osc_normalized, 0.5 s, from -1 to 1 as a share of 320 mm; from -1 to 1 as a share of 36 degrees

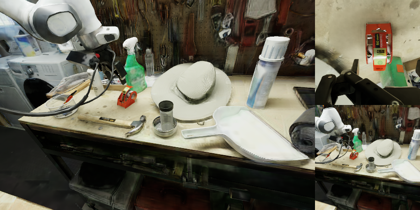R 563 -244 122, 25 -10 -96, 38 93 0, 88. Camera 67 -585 379, 78 27 -56, 28 -96 -7

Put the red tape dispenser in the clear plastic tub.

[-0.001, -0.002, 0.002, 0.000, 0.000, 0.000, -1.00]
